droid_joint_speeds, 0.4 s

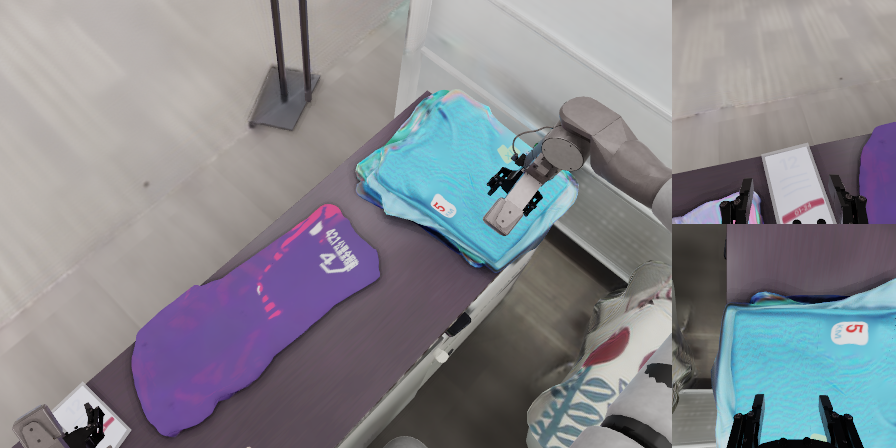R joints -18 80 -1 -77 -14 -20 57, 333 -579 128, 18 2 -98, 98 9 19, 51. L joints -7 12 9 -87 -9 38 -2, 573 231 124, 81 -11 -57, -16 -99 -3, 70. Camera 142 58 1195, 32 -32 -89, -71 -71 0

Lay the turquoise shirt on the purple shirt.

[-0.07, -0.04, -0.01, 0.28, -0.08, -0.23, -0.16, 0.27, 0.00, 0.00, 0.00, 0.00, 0.00, 0.00, 0.00, 0.00]
